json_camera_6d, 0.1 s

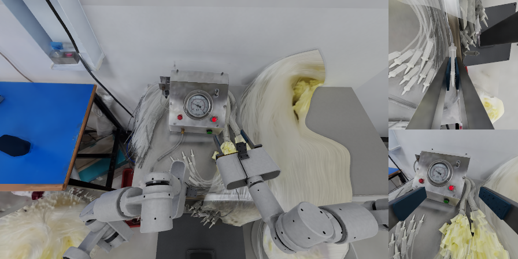R 127 26 564, -21 -64 74, 97 -22 9, 94. L -34 253 615, 14 46 88, -16 88 -44, 6. Base. Camera 715, 0 -44 -90
{"right": {"position": [0.127, 0.026, 0.564], "rotation": [-0.106, -0.737, -0.668, 0.972, -0.218, 0.086], "gripper": 0.094}, "left": {"position": [-0.034, 0.253, 0.615], "rotation": [0.977, 0.076, -0.200, -0.159, 0.885, -0.438], "gripper": 0.006}, "base": [0.000, 0.000, 0.000]}

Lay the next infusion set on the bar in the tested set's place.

{"right": {"position": [0.128, 0.026, 0.564], "rotation": [-0.107, -0.737, -0.668, 0.972, -0.218, 0.086], "gripper": 0.094}, "left": {"position": [-0.026, 0.257, 0.613], "rotation": [0.983, 0.033, -0.180, -0.111, 0.890, -0.442], "gripper": 0.005}, "base": [0.000, 0.000, 0.000]}
